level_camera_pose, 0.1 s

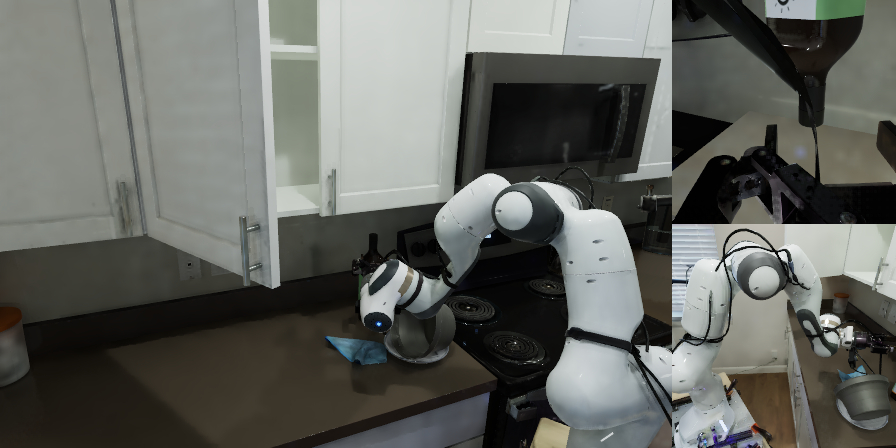R 123 512 1271, 6 -10 99, -100 0 6, 74. Camera 794, 0 30 95, 100 0 0
R531628568506490599400500506074

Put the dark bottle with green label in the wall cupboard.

R531631571503490599400500503074
